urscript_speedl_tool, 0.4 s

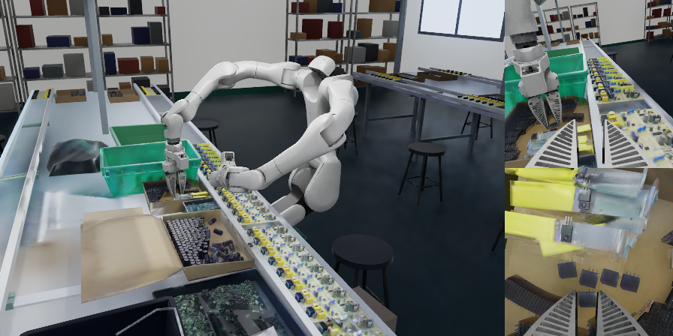R -332 809 1872, 0 100 1, -81 1 -58, 24. L -145 664 1717, -30 32 90, 95 14 27, 33. Camera 826, 0 34 94, 100 0 0

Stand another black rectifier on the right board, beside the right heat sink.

speedl(in_tool([0.002, 0.000, 0.000, -0.01, 0.00, 0.00]), a=5) # right
rq_move(231) # right
speedl(in_tool([0.000, 0.000, 0.000, 0.00, 0.00, 0.00]), a=5) # left
rq_move(182) # left
